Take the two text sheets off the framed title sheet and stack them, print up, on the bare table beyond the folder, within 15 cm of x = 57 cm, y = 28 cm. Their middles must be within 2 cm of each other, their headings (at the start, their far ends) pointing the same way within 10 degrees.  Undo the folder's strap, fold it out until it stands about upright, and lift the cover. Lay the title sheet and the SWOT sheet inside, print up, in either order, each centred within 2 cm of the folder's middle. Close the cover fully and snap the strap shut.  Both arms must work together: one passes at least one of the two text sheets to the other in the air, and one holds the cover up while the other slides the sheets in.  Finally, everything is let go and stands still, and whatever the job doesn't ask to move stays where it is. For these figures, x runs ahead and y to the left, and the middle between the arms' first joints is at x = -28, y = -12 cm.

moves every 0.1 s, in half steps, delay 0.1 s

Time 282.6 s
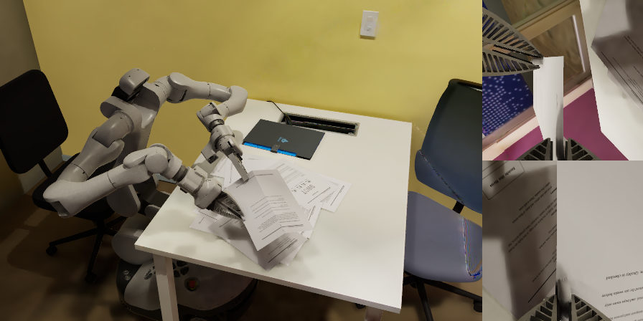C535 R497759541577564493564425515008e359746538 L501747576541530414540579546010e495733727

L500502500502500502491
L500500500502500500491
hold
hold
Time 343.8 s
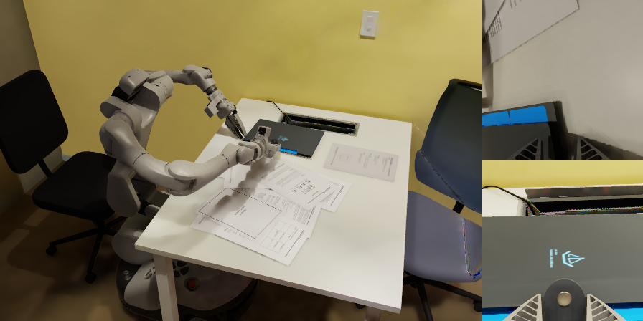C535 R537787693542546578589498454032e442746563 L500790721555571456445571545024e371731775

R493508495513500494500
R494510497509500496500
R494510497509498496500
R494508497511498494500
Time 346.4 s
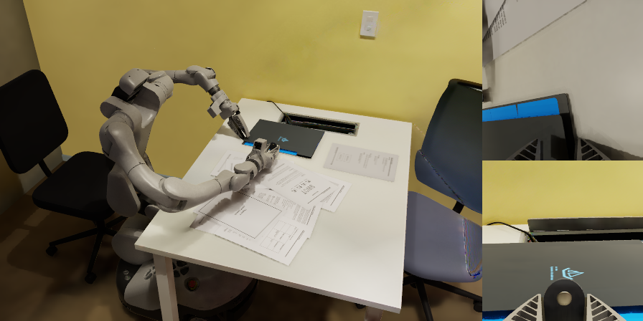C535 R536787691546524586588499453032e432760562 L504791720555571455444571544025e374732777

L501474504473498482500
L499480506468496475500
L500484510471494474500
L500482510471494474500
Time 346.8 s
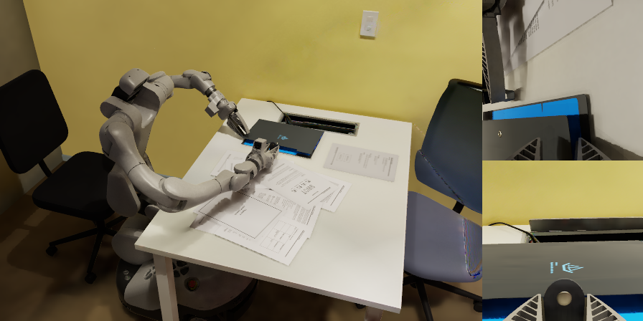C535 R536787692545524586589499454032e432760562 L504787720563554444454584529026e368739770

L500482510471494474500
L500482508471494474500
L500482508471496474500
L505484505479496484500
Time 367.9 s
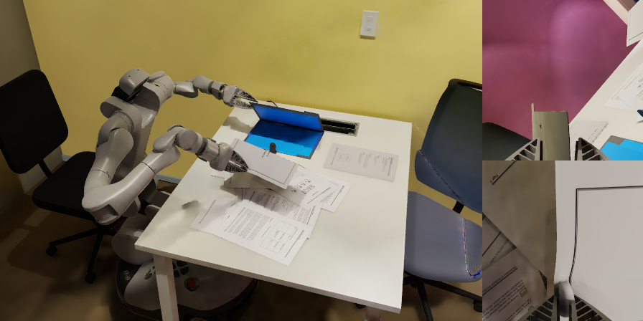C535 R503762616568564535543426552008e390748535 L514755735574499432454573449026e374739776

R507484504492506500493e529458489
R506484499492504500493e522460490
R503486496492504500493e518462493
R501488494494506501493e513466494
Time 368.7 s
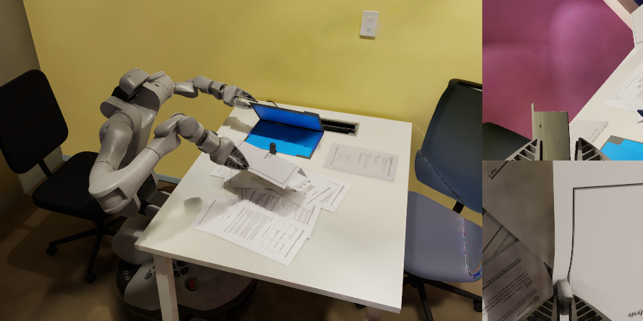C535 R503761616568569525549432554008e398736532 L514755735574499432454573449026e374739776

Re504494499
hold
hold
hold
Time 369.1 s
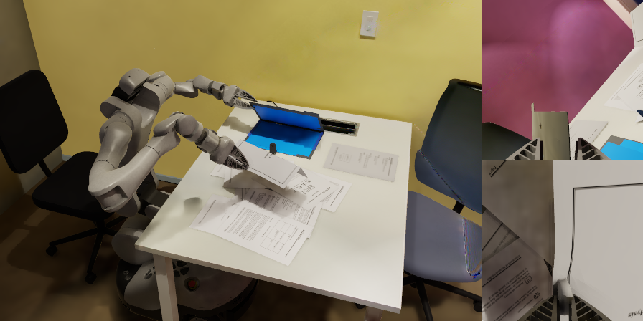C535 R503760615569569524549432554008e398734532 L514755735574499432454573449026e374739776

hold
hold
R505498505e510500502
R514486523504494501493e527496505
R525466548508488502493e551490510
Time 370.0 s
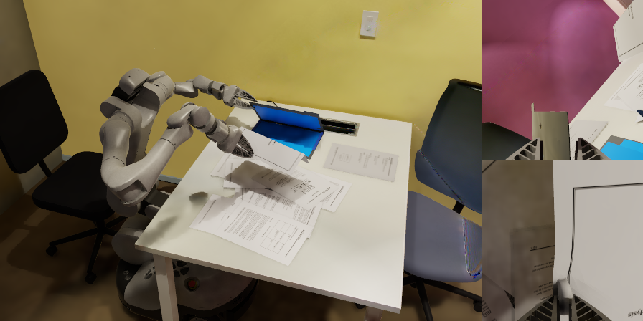C535 R508754632561570537546431556008e415729537 L514755735574499432454573449026e374739776

R518444626491472504493e608402562
R509456618485474505493e596388574
R506468603478478506493e578378583
R508478583473484503493e560374589
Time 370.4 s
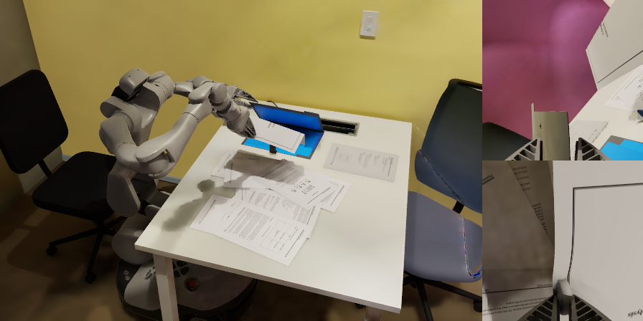C535 R511748655548578541540439568008e434711549 L514755735574499432454573449026e374739776

R512484562471488500493e539380589
R516490542472494499493e524394584
R520492524474498495493e512412574
R516492513480498496493e503434558
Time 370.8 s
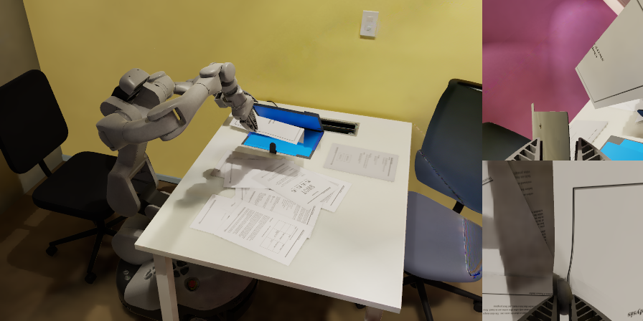C535 R513749665544586527538455581008e442690565 L514755735574499432454573449026e374739776

R511490508488498498493e499460536
R505492507e499482516
R499496504
hold
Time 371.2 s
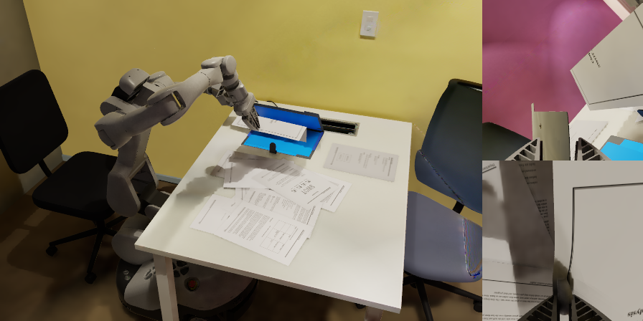C535 R515748666545587521536461584008e443682571 L514755735574499432454573449026e374739776

hold
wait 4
R513516517502502498493e510510510
R539556559507502495493e536540534
R563600604514502493493e559576561
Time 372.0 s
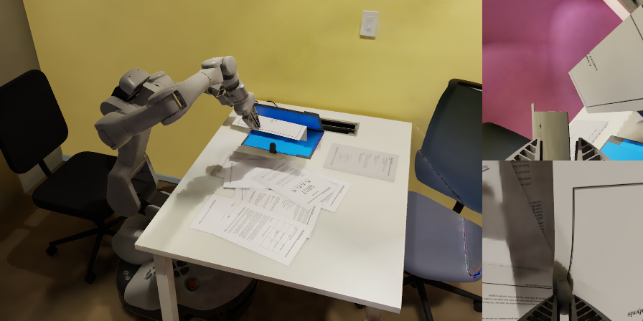C535 R517750670546586523536458583008e445684574 L514755735574499432454573449026e374739776

R558622638518500493493e564600578
R540612638518498493493e554598580
R516578603511498494493e532572557
R501536547e513536527
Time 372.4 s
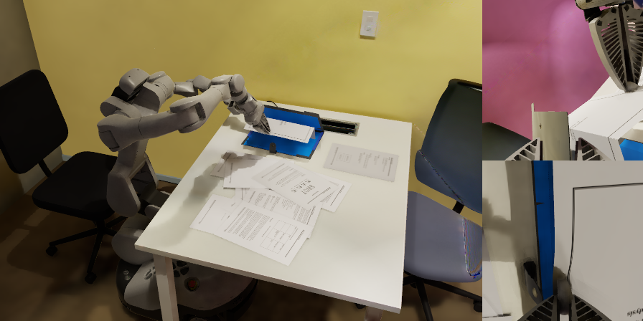C535 R529769694552579532533447578008e454699586 L514755735574499432454573449026e374739776

R500510512
R504500501
R504498501
R504498501
hold
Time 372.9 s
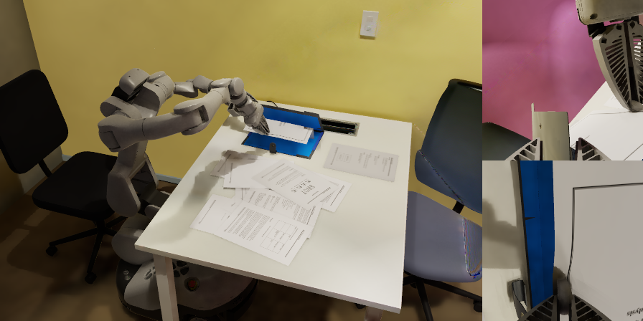C535 R528772697552579533533446578008e456703589 L514755735574499432454573449026e374739776

hold
R503510505
R504522509
R504530511
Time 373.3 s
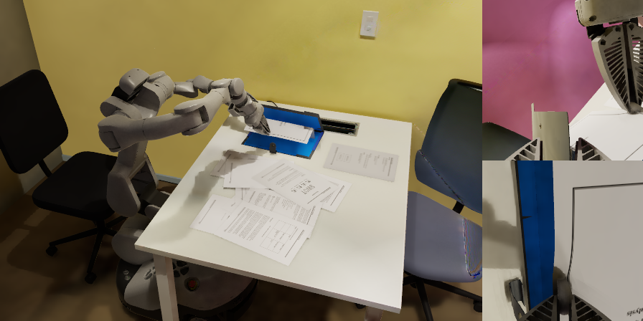C535 R529773698552579533533446578008e456704590 L514755735574499432454573449026e374739776

R504530511
R504528511
R504526509
R504524509
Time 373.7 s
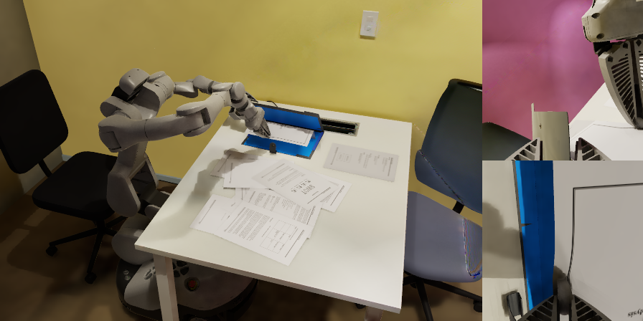C535 R530778700552579533533446578008e457707592 L514755735574499432454573449026e374739776

R505522507
R503520507
R501512504
R502512502
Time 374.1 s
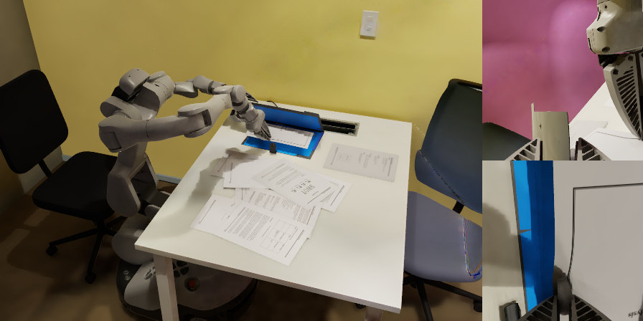C535 R530782702552579533533446578008e457709594 L514755735574499432454573449026e374739776

R504514503
R504516503
R502514502
R502514502
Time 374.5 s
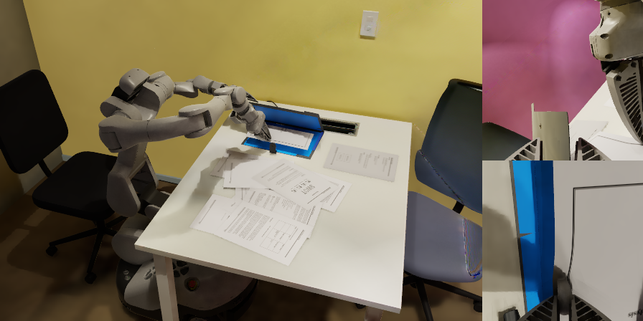C535 R531784703552579533533446578008e458710594 L514755735574499432454573449026e374739776

R502512502
R502510500
R502510500
R502510500
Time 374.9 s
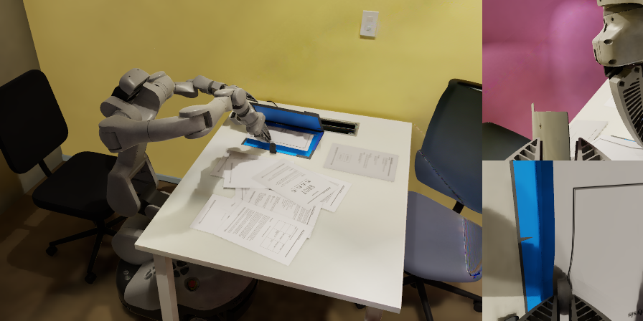C535 R531786703552579533533446578008e458711595 L514755735574499432454573449026e374739776

R502508500
R502508500
R502508500
R502506500
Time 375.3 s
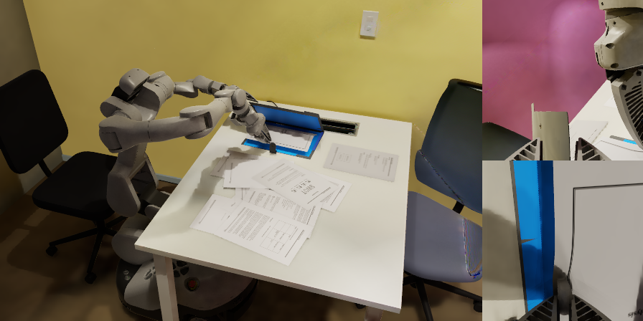C535 R531787703552579533533446578008e458712595 L514755735574499432454573449026e374739776

R502506500
R502508500
R502508500
R502506500
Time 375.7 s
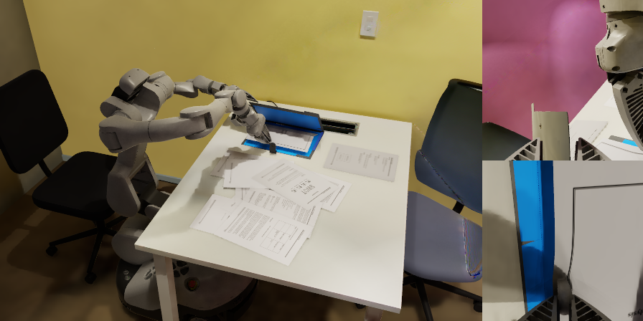C535 R531788704552579533533446578008e458712596 L514755735574499432454573449026e374739776

R502508500
R502508500e500514498
R500508498e500516498
R498508500
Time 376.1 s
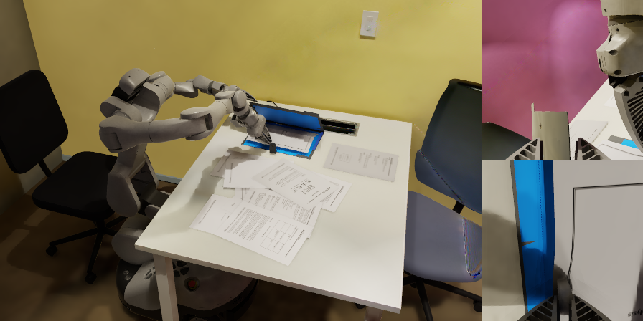C535 R532789704552579533532446578008e458714596 L514755735574499432454573449026e374739776

R500504500
hold
hold
hold
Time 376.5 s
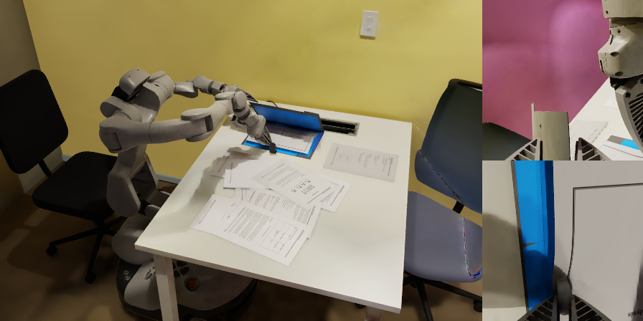C535 R532789704552579533533446577008e458715596 L514755735574499432454573449026e374739776

hold
R500498502500500500514
R501496504500500500507
R501496504500500500510
R499496504
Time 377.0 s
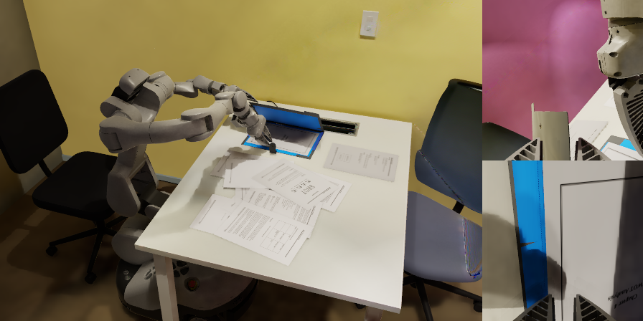C535 R532789704552579533533446577016e458715596 L514755735574499432454573449026e374739776

R494494491
R490494480
R495494483
R497486485
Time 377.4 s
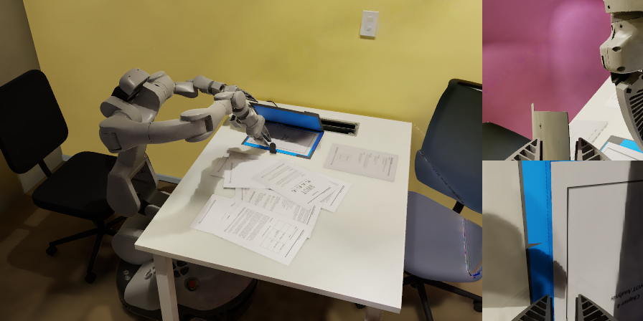C535 R531789703552579533533446578018e458714594 L514755735574499432454573449026e374739776

R495478483
R496482487
R496482489
R494476491
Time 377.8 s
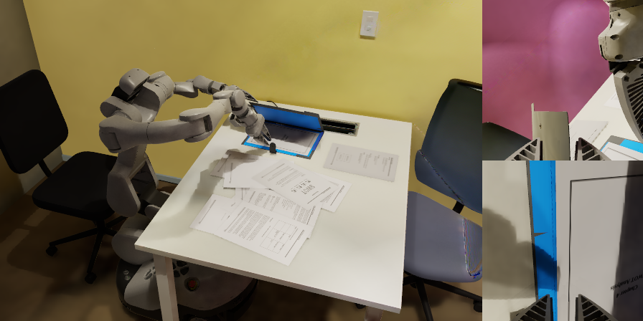C535 R530785700553578533532446578018e458712592 L514755735574499432454573449026e374739776

R494470489
R494470491
R496474491
R494474491
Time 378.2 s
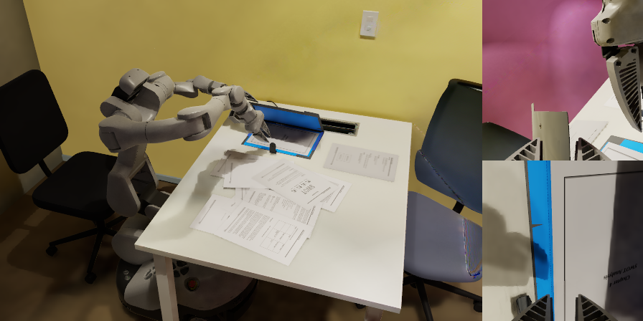C535 R530780698553578533533446577018e457709590 L514755735574499432454573449026e374739776

R492474490
R494472491
R494472491
R493474493
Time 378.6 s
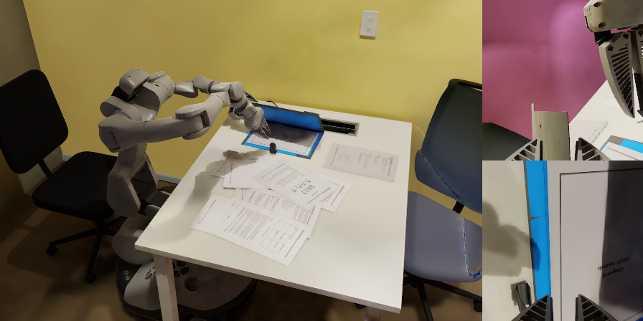C535 R529775697553578533533446577018e456707588 L514755735574499432454573449026e374739776

R495486495
R494496499
R494500501
R496500499
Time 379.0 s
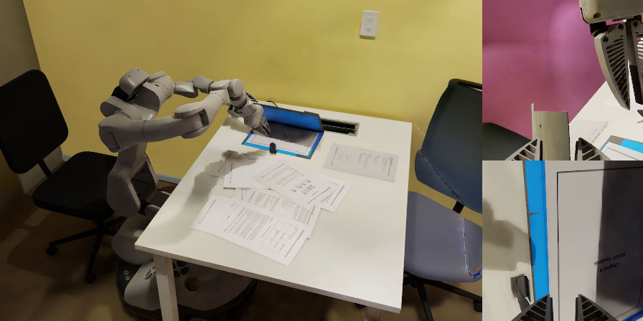C535 R529772696553578533533446577018e456705587 L514755735574499432454573449026e374739776

hold
R496500499
hold
hold
hold
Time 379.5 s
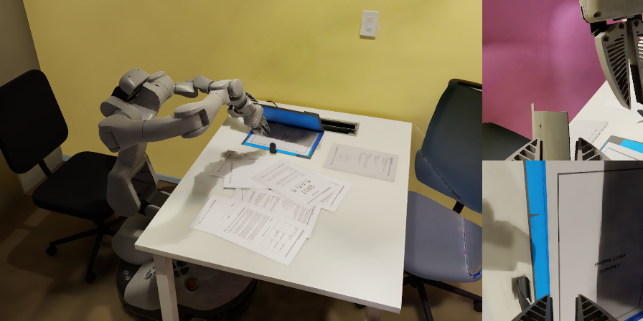C535 R528772696552579533533446577018e455704586 L514755735574499432454573449026e374739776

hold
R507510465496502501500e495492483
R523536372487514506500e480470445
R535556262477528512500e456444404
R525544199477538516500e431430383
R498524198482542517500e413430381
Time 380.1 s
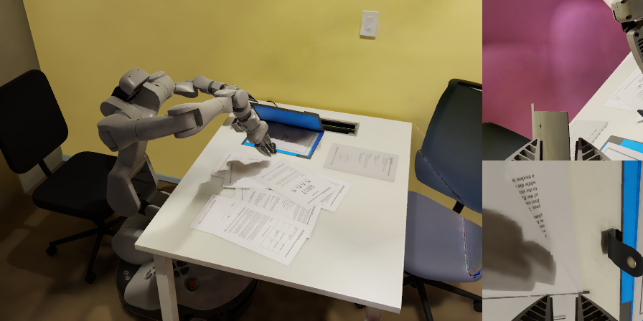C535 R531783662549586516547459578018e450698575 L514755735574499432454573449026e374739776

R475508253491538515500e411444401
R477494349498526508500e435464436
R493490442502510500500e469484471
R502494488
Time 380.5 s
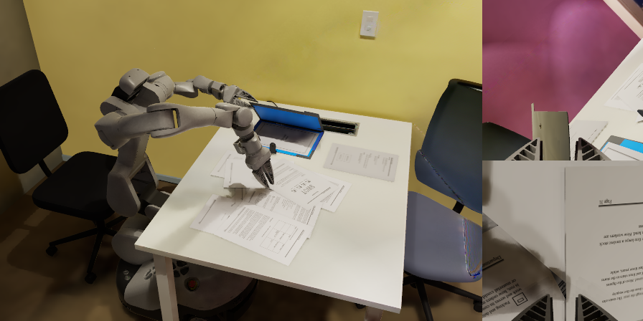C535 R527787620542591500567469568018e436689558 L514755735574499432454573449026e374739776

hold
hold
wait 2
R504506503
R507510507
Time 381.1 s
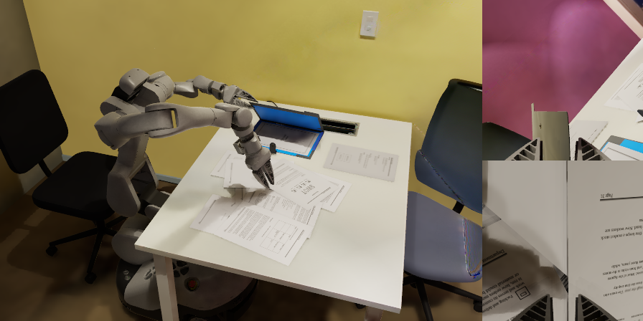C535 R527786619542591501567468567018e436688557 L514755735574499432454573449026e374739776

R508514510
R510514510
R509512508500498500500
R509510508
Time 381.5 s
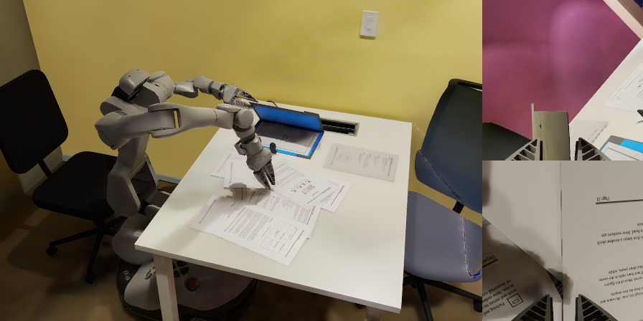C535 R528788621542591501567468568018e437689558 L514755735574499432454573449026e374739776

R507508507
R507508505
R507508504
R506508501
